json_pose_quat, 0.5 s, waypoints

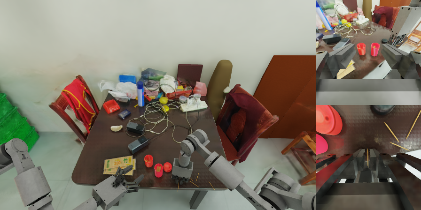R 426 -117 24, -1 0 -100, -24 -97 0, 11. L 414 104 172, 68 -57 -45, -64 -77 0, 60. Base. Camera 105 -1 900, 73 0 -68, -1 -100 0
{"right": {"position": [0.426, -0.117, 0.024], "rotation": [0.000, -0.993, 0.122, 0.004], "gripper": 0.011}, "left": {"position": [0.414, 0.104, 0.172], "rotation": [0.179, 0.802, -0.291, 0.490], "gripper": 0.060}, "base": [0.000, 0.000, 0.000]}

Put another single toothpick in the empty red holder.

{"right": {"position": [0.428, -0.116, 0.020], "rotation": [0.002, -0.993, 0.120, 0.001], "gripper": 0.012}, "left": {"gripper": 0.062}}
